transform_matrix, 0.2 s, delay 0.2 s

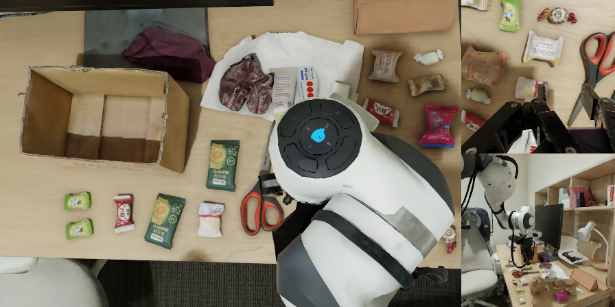R 547 112 126, -1 1 -100, -1 100 1, 43. Camera 469 132 868, 19 12 -97, -14 -98 -15
matrix: -1.000 -0.006 -0.010 0.547 -0.006 1.000 0.012 0.112 0.009 0.012 -1.000 0.126; gripper: 0.043

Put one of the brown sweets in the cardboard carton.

matrix: -0.999 -0.033 0.029 0.534 -0.033 0.999 0.018 0.072 -0.029 0.017 -0.999 0.124; gripper: 0.044
